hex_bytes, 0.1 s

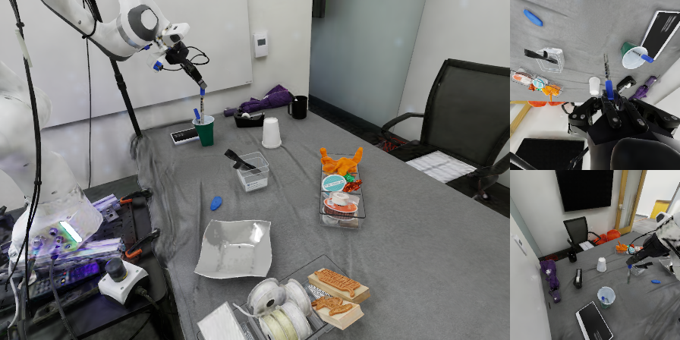R -217 295 1004, 44 88 20, -44 1 90, 18. Camera 608, -4 57 82, 100 7 0

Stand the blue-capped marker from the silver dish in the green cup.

7E69308218057DD7E6FFE
